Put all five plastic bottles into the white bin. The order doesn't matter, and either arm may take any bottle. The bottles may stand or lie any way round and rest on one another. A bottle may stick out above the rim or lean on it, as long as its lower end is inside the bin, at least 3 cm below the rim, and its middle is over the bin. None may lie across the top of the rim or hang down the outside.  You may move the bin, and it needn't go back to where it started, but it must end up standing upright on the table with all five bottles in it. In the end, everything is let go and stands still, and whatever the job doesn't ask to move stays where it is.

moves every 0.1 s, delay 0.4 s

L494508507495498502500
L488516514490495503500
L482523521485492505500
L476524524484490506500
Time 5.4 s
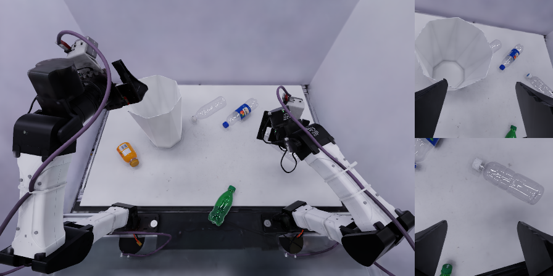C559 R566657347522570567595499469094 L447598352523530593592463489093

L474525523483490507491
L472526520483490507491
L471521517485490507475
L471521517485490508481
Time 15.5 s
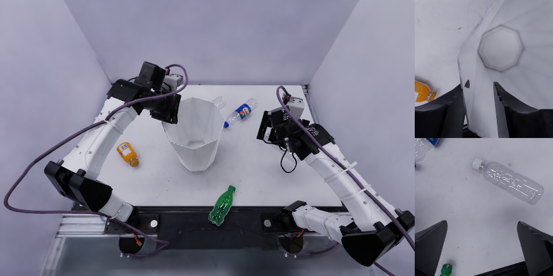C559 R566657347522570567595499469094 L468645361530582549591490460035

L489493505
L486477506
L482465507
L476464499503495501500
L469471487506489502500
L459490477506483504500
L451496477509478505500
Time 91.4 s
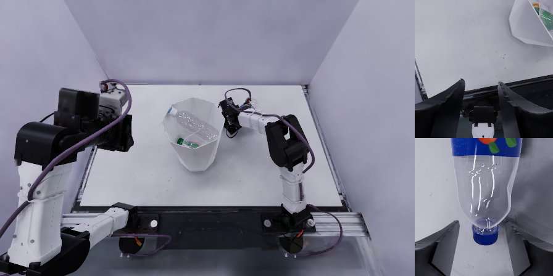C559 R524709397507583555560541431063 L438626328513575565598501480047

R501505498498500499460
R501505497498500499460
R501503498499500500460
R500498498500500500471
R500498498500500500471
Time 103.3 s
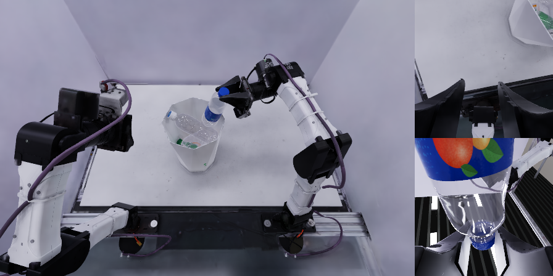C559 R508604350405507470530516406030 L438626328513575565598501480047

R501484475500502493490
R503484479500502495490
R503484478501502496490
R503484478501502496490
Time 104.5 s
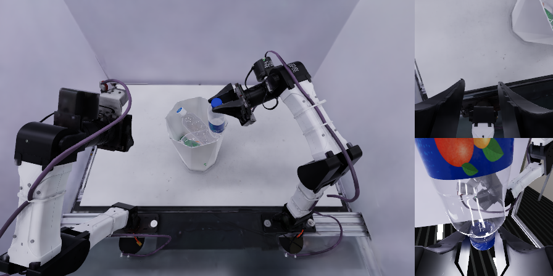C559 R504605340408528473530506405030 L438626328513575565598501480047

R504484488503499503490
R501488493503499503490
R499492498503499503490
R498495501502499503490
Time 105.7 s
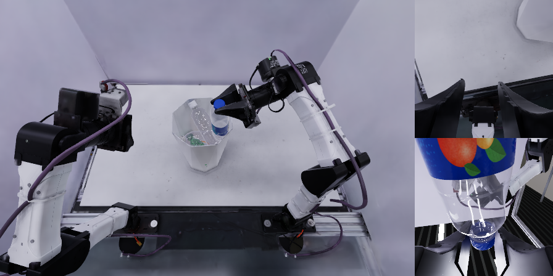C559 R505601336408529474529505404030 L438626328513575565598501480047

hold
hold
hold
R500493491506497501490
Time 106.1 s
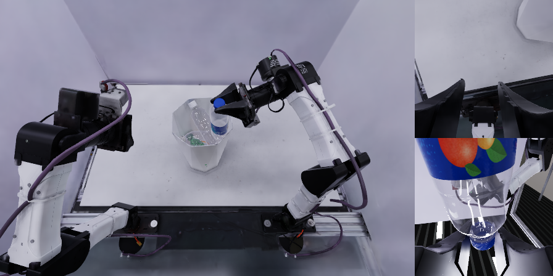C559 R505600336408527473529506405030 L438626328513575565598501480047

R499485481512493503490
R497482472517490505490
R494488468517488504490
R490501471516488503490
R488507472517488504490
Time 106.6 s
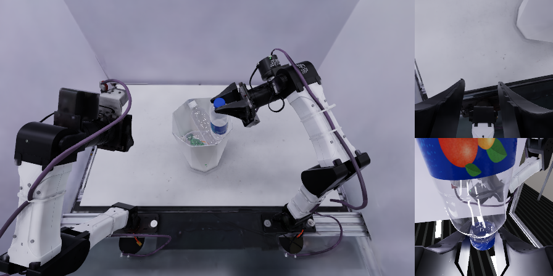C559 R505598335407527473530510405030 L438626328513575565598501480047

R483516476518489504490
R481523480520489505490
R479529488520491505490
R477535497520494505490
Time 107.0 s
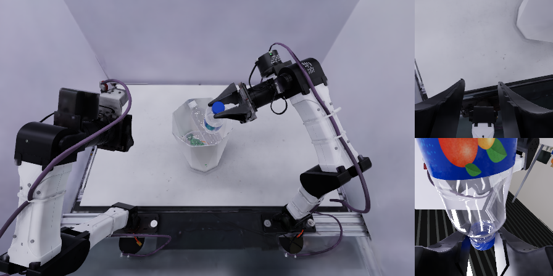C559 R503593324409526467540530413030 L438626328513575565598501480047

R477541507517497503490
R478542512515498502490
R481540517513500502490
R482542521511501501490
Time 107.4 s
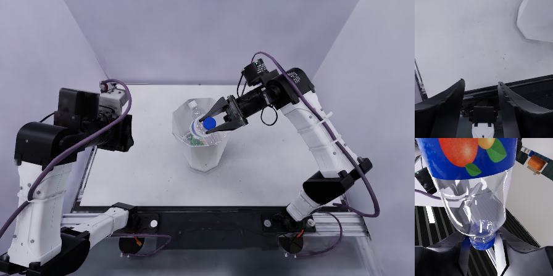C559 R498597316413526458549543424030 L438626328513575565598501480047

R484545524508502499490
R486542524507502498490
R488540523505502498490
R490539522503502497490
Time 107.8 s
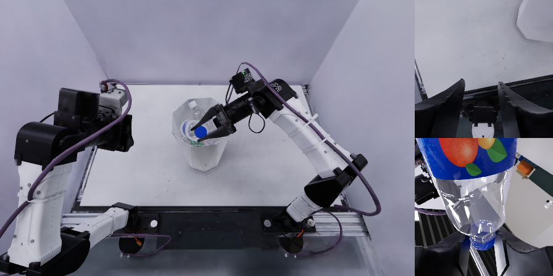C559 R493607317414526457550552431030 L438626328513575565598501480047

R493537520502503496490
R494532518502503496490
R495530516502503496490
R496528516501503496490
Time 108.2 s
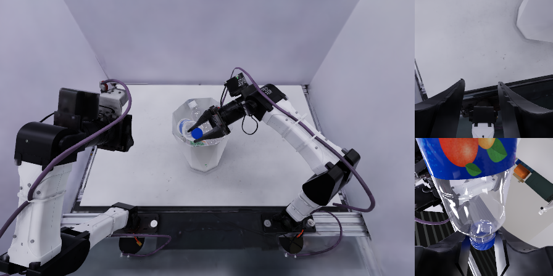C559 R491614320413526457550556434030 L438626328513575565598501480047

R497529517501503496490
R497530518500503496490
R498531518500503496490
R498529516500503496490
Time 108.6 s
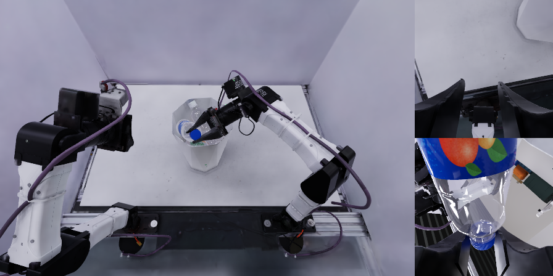C559 R489617321414526457550557435030 L438626328513575565598501480047

R498525514500503496490
R498522512500502496490
R498522511500502496490
R498521511500503496490
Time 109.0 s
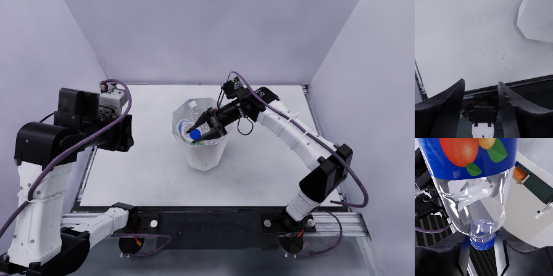C559 R489620323414527457550557435030 L438626328513575565598501480047

R499520511500503496490
R499518510500503496490
R499514508500502497490
R499510505500502497490
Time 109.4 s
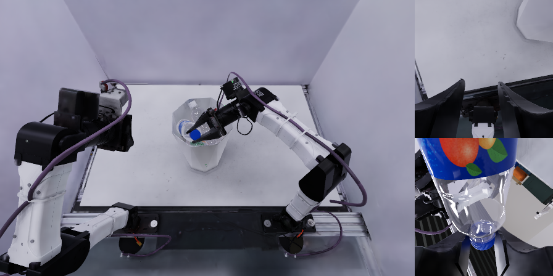C559 R489621324414527457550558435030 L438626328513575565598501480047

R499506502
R500503500
hold
hold
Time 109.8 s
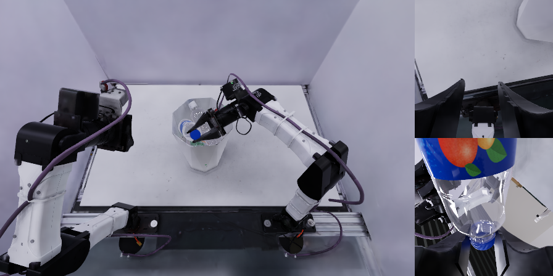C559 R489625326413529459550557435030 L438626328513575565598501480047

R500498499
R501498499
R501498498
R501498498
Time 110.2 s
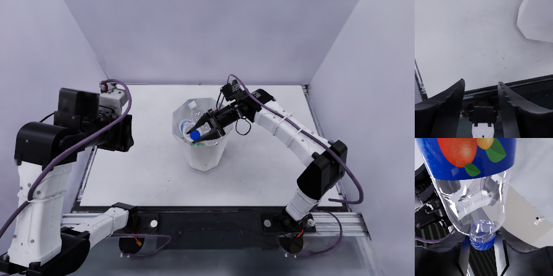C559 R489626327413530460550557435030 L438626328513575565598501480047

R501498498
R501498499
R501498499
R500498498
R500498499
R501498499
R500498499
R500498499
R500498499
R500498499499499500520
R500497499499499500520
R500496499499499500519
R500494500
R503486497508497505500
R507478493514496509500
R516469484515497508500
